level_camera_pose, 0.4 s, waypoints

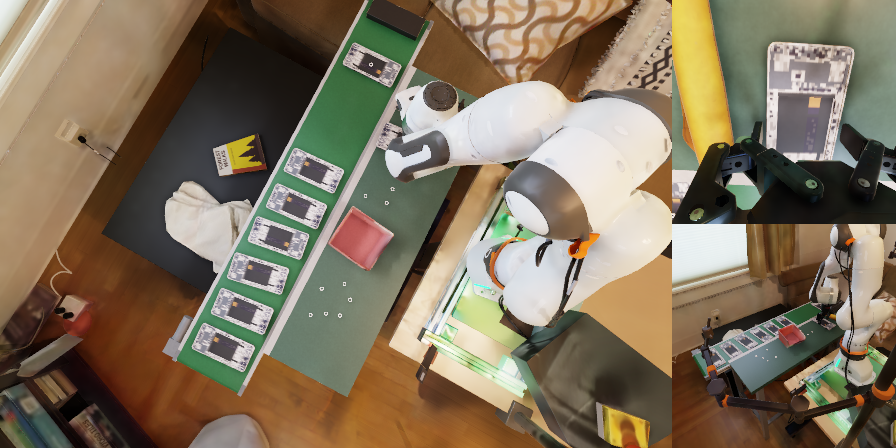R 204 1109 340, -1 100 1, -40 0 -92, 89. Camera 1407, 0 100 10, 100 0 0
R551777335499600501460500408089

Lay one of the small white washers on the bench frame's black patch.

R549767326500600500460500408085
